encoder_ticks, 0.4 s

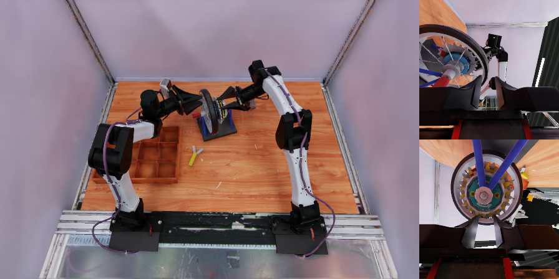R joints 15 143 139 -75 -56 84, 442 -18 180, -12 83 -54, -91 -31 -26, 39. L joints -10 105 55 51 47 -89, 423 77 227, 54 -84 1, -2 0 100, 36. Camera -181 8 936, 51 3 -86, 2 -100 -2
2223,3676,3631,1192,1407,3004,39,1931,3244,2677,2630,2583,1031,36

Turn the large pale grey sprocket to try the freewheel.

2227,3679,3626,1198,1403,3004,0,1910,3271,2707,2615,2560,1030,36
